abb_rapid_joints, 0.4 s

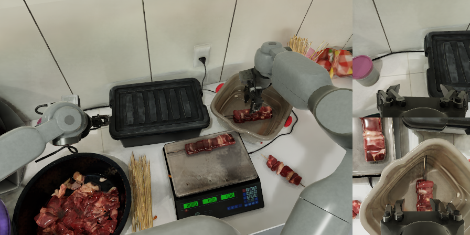R joints 69 49 -136 62 45 1 -63, 588 -504 180, 12 -8 -99, 99 -5 13, 57. L joints 126 55 -96 -95 -150 27 -55, 624 101 254, 59 -7 -81, -12 -99 0, 88. Camera 72 -49 972, 56 -16 -81, -26 -96 0
T_ROB_R: MoveAbsJ [68.7,49.0,-136.0,62.3,45.4,1.1,-62.9], vmax, fine, tool0;
T_ROB_R: g_MoveTo 56.5;
T_ROB_L: MoveAbsJ [126.0,55.4,-95.6,-95.4,-149.8,27.1,-55.0], vmax, fine, tool0;
T_ROB_L: g_MoveTo 88.0;

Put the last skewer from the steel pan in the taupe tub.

T_ROB_R: MoveAbsJ [77.2,51.0,-133.8,85.3,46.2,-14.7,-57.8], vmax, fine, tool0;
T_ROB_R: g_MoveTo 56.9;
T_ROB_L: g_MoveTo 89.4;
